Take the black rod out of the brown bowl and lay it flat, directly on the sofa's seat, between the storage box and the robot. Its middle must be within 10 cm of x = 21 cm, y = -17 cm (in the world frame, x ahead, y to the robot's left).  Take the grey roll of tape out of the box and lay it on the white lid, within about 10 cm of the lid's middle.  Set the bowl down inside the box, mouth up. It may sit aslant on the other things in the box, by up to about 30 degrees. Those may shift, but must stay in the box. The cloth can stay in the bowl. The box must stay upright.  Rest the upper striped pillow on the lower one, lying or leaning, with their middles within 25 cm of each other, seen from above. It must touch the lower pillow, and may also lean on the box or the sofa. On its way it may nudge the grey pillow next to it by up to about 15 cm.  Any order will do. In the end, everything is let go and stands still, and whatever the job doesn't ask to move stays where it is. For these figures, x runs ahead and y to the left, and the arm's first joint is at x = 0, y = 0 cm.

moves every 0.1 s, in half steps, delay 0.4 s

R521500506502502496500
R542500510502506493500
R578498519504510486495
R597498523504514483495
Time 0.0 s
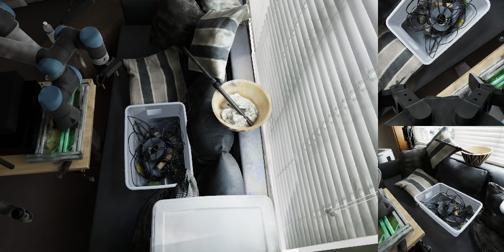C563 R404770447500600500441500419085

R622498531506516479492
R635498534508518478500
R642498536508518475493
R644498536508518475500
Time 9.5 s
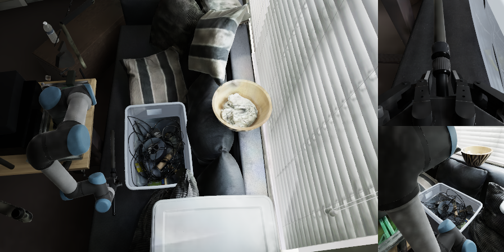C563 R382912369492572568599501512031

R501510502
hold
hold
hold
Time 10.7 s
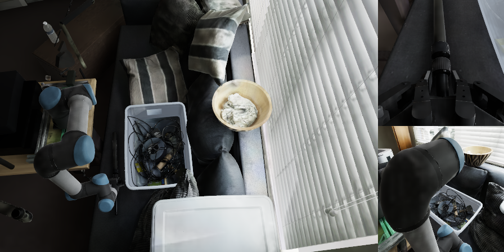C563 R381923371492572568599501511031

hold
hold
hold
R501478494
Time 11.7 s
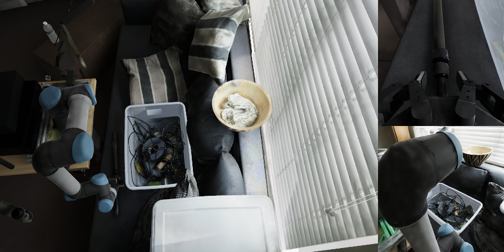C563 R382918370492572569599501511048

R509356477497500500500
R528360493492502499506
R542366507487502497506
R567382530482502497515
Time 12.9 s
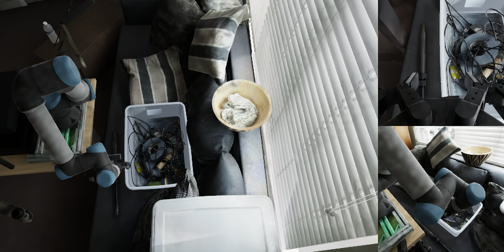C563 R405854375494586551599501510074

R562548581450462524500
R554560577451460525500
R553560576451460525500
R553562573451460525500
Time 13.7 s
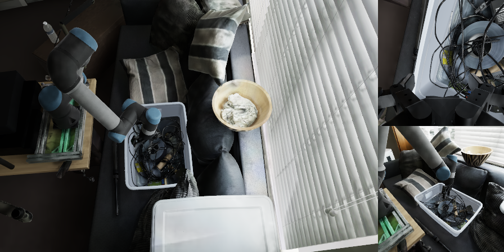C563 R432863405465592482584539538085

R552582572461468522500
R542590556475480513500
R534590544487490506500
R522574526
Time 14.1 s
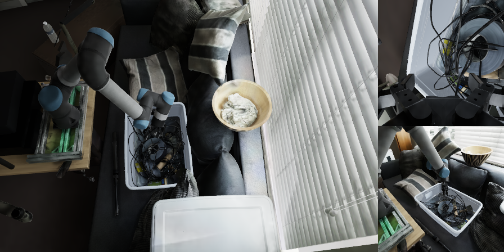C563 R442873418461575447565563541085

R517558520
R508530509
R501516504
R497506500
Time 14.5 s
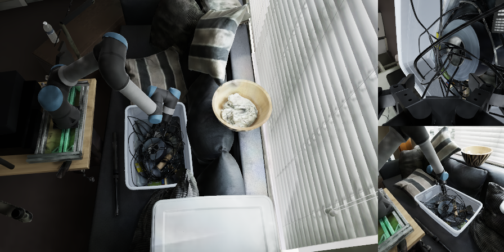C563 R450888428463563432556574538085

R497506500
R497506500
R497504500
hold
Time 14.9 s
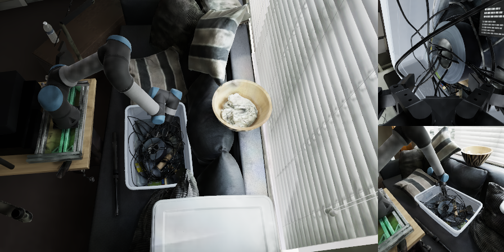C563 R451893430463563432556574538085

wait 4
R500520503
R498538504
R498558507
R498564507
R497566505
R495564504
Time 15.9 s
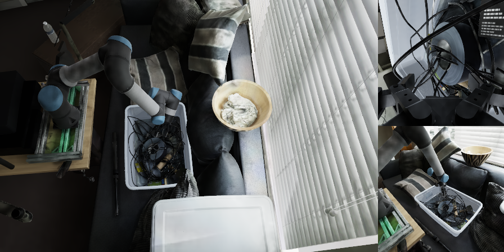C563 R451897430463563432555574538085

R491552492
R489544483
R484530474
R481524471
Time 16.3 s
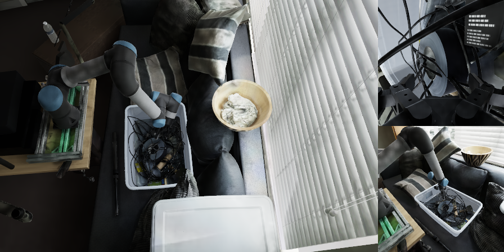C563 R450907431463563432555574538085

R480514473
R481510474
R487504485500500503460
R492502491500500503460
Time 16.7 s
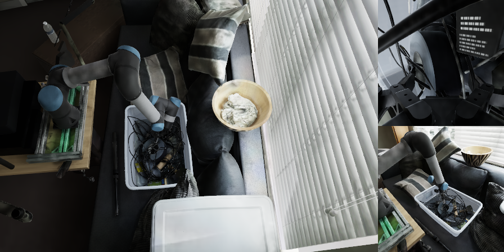C563 R448914428463563432556574538085

R497500497501500502460
R497500497500500500460
R499500498500500500460
R499500498500502500460
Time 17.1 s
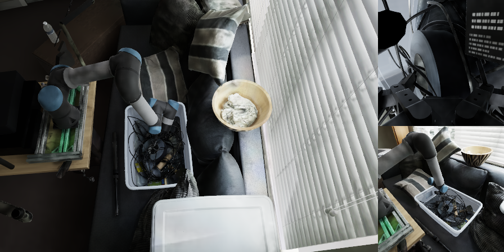C563 R446916425463563432555574538076

R499500498500502500460
hold
hold
hold
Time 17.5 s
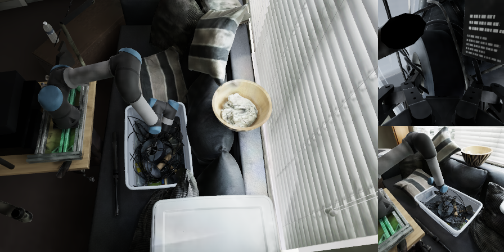C563 R446915425463562431555575538064

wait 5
R495484494
R491468489
R487454485
R492450484502500499460
R493436485502500499460
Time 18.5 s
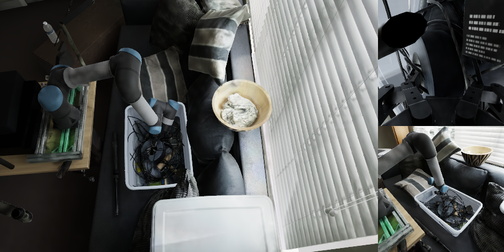C563 R446915424462562431555575538064

R496422485502500499460
R498402488499500498460
R501390489499500498460
R505374488497494500460
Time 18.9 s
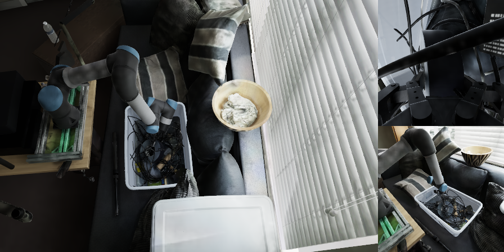C563 R443908422462563432554575538052

R510366484497490500460
R518354477496482501490
R522348474497478503490
R527342470495474504490
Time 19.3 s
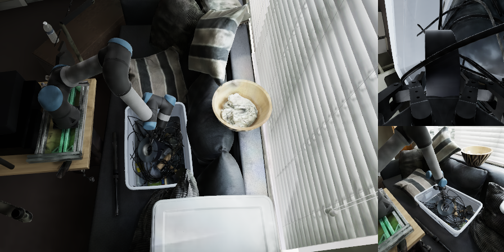C563 R442892421462563432554575538048

R526342468495474504490
R526342468494474502490
R526342468494474502490
R526342465494474502490
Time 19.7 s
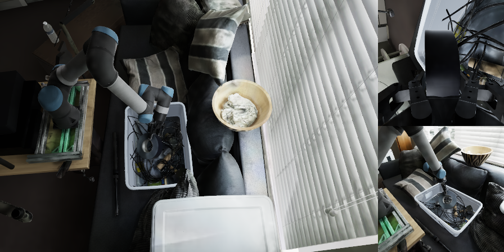C563 R445868417469561427549576543048

R526342463494472502490
R532348450495470504490
R538354440493468504490
R546370418493464504490
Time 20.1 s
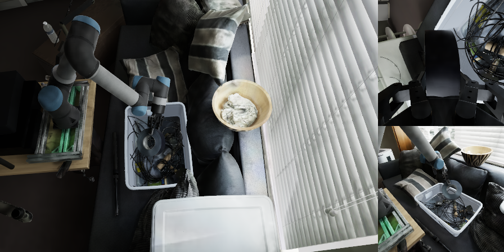C563 R449841412480558421539578548048

R550380404491462505490
R555406384492460506490
R560424375492462506490
R562450365493462504490
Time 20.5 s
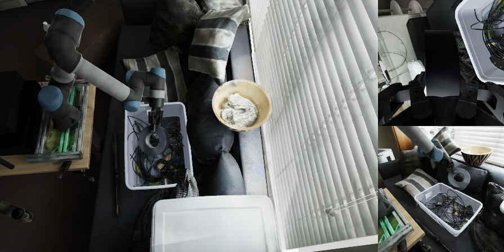C563 R457812402497555417525581553048

R564466361493464504490
R564482358493464504490
R566488357494464505490
R564492358494464505490
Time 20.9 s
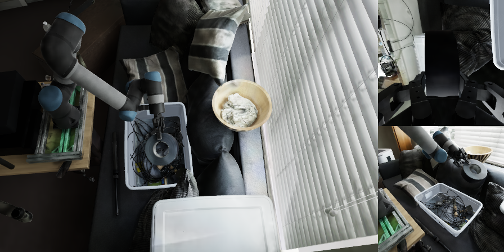C563 R466800383514552416511584554048

R564492358494464505490
R563492357493466504490
R564490355493466504490
R563490357493466504490
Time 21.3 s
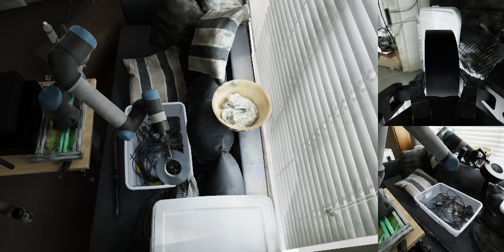C563 R478798358531550419496586551048

R564490358493464504490
R564490358493464504490
R564490358491464505490
R565498360493466504490
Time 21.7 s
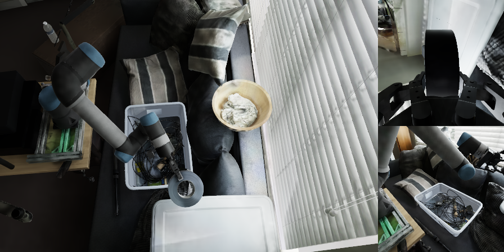C563 R489798333547549426482587546047

R566508364493468504490
R571538379494478502490
R574564395497486503490
R564582426498494501490
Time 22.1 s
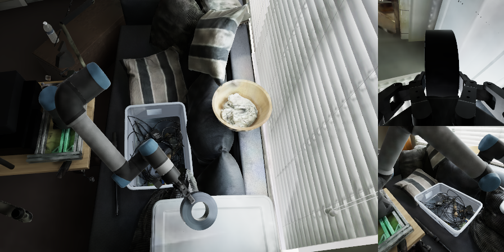C563 R501798308561548437469588537047

R551582445
R527566473
R514550486
R503518497
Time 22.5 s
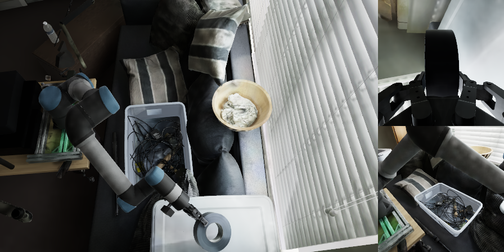C563 R516809286569548445463588530047

hold
hold
hold
R500502500500500500538
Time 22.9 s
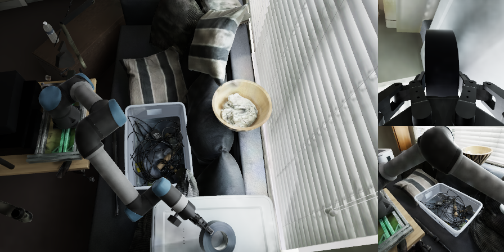C563 R519819282569548445463588530047

R500502500500500500538
R498504501500500500538
R498504501500500500531
R498504501500500500519
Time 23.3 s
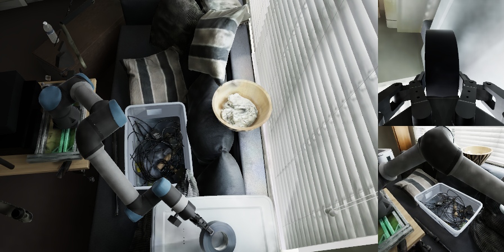C563 R519819282569547445463588529047

R500502500500500500506
R495514504503500503500
R491528508504500505500
R480526517
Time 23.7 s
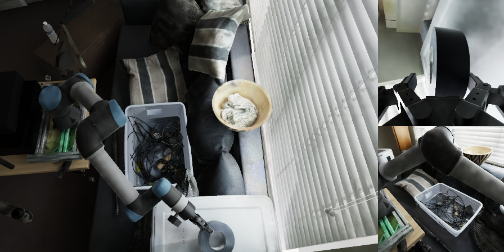C563 R519820282569547445463588530085

R471508521
R466496525
R468488521
R481488511
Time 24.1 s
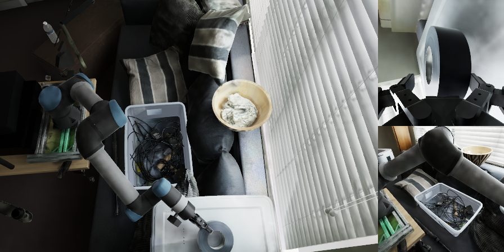C563 R518824284568550446461587531085

R491488502
R497488497
R497488497
R497488497
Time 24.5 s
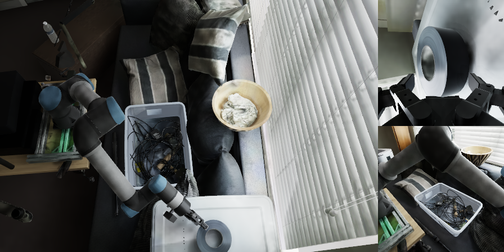C563 R512825288568550446461586531085

R497488497
R499490498
R499494498
hold
hold
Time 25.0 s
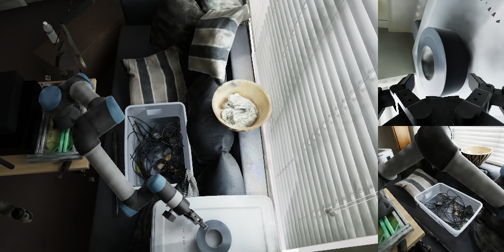C563 R512825288568550446461587531085

hold
R494478505
R488456510
R479422528506504501500
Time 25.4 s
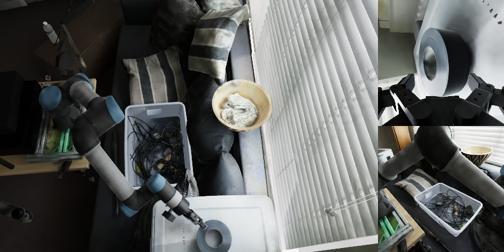C563 R512824288568550446461587531085

R476404540508508501500
R480400576524524501500
R489410600536536499500
R499428623546548499500
R501440627548548499500
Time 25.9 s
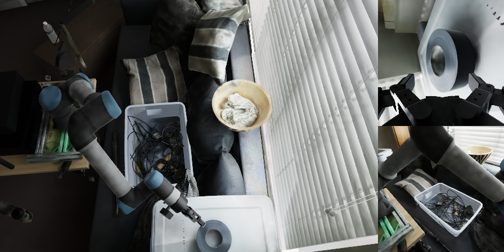C563 R510815291567551446461586533085

R505448631548550499500
R505448631551550499500
R505448631548550499500
R505444631548550499500
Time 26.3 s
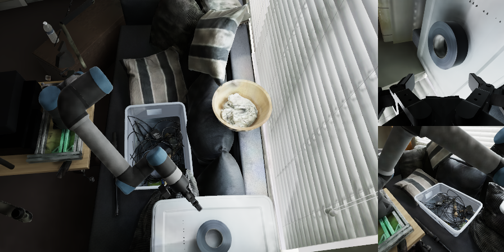C563 R507798311552565445475574562085

R508446631548550499500
R509446630548550499500
R516456632548550499500
R522462635548550499500
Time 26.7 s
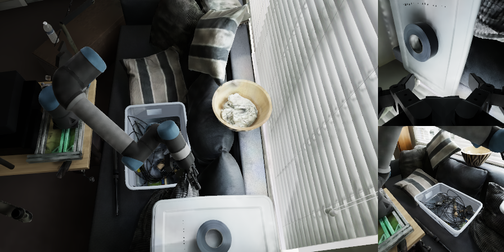C563 R508790331538579452496553585085

R534476641548550499494
R539488644548550499494
R551508645548548499488
R556518646548548499494
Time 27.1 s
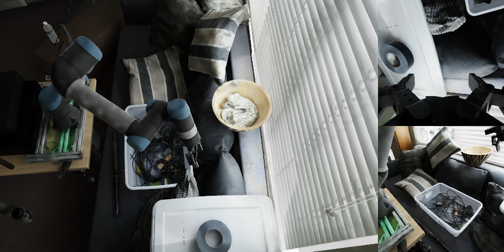C563 R509781355526591468525525594085

R565534638544544500488
R567542634541542500494
R562544615535536502489
R553540599531530500495
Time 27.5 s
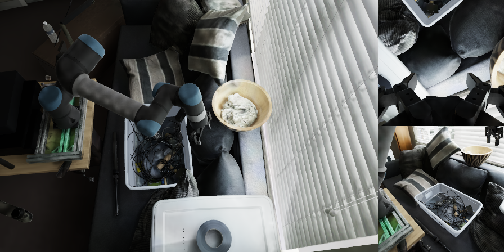C563 R516778380521597490553497585076

R539532569521520501493
R529526554516514500500
R516518528507508502500
R510512515
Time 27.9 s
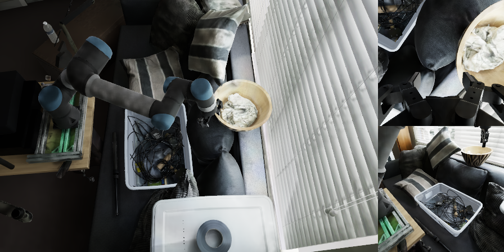C563 R528784404521597511574477563062

R503510503
R503510503
R503512503
R503510503
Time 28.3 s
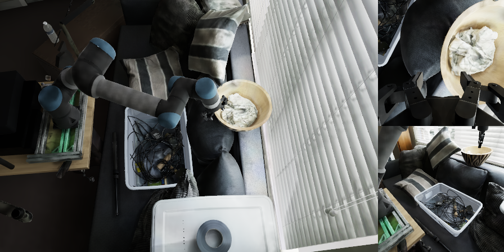C563 R532786410523596516578472556060

R501506502
R501504502
hold
hold
